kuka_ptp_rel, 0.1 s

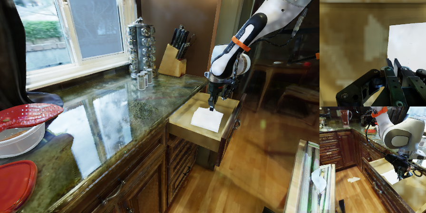R joints -15 20 -1 -131 0 152 -26, 508 -149 -91, -2 -1 -100, -17 99 -1, 9. Camera 205 604 338, 61 -63 -48, -72 -69 0

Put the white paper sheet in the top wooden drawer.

PTP_REL {A1 -0.40, A2 0.92, A3 -0.01, A4 0.52, A5 0.09, A6 0.40, A7 -0.50}
GRIP(0.2)
